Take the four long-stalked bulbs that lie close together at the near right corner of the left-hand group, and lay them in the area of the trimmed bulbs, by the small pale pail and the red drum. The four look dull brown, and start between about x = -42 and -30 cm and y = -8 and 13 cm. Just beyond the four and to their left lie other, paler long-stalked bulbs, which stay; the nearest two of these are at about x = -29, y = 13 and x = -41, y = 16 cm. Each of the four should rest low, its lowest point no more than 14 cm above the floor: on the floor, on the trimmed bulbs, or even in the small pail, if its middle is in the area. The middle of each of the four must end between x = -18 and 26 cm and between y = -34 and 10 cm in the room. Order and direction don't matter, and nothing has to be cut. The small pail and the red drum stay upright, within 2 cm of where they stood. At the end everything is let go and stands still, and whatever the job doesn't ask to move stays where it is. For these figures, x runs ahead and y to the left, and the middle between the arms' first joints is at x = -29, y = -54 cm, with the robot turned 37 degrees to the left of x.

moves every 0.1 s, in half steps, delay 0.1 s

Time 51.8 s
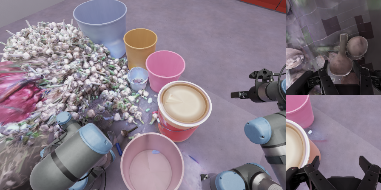C555 R620663366502587550600499499087 L386766345500600501558501419054

L500496500500500500486
L500494500500500500490
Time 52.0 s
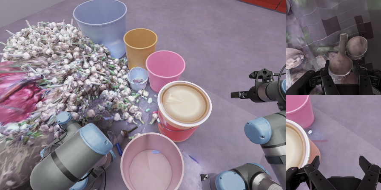C555 R620663366502587550600499499087 L386766345500600500558500419052

L500490500500500500460
L500484500500500500460
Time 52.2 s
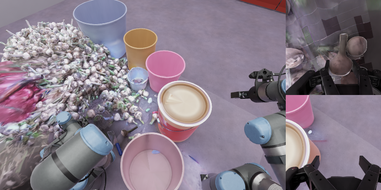C555 R620663366502587550600499499087 L386765345500600500558500419052

L500472500500500500460
L500462500
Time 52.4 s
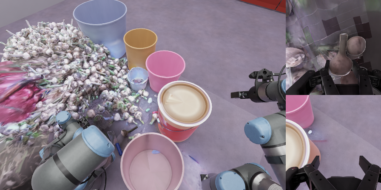C555 R620663366502587550600499499087 L386763345500600500558500419052

L502438505
L507420509
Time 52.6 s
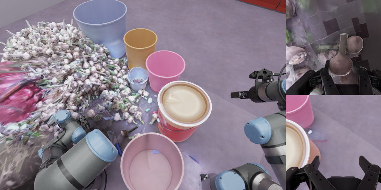C555 R620663366502587550600499499087 L386759345500600500558500419052

L510426513
L512446512
